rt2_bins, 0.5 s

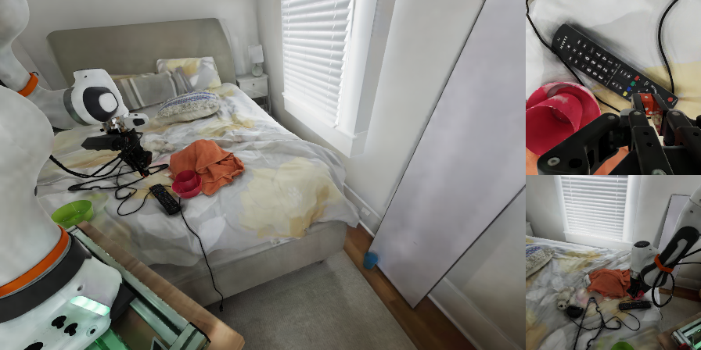R 305 -341 118, -5 0 -100, 96 27 -5, 15. Camera -425 -42 527, 46 -67 -59, -86 -51 -8

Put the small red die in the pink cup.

0 93 88 127 129 124 177 255
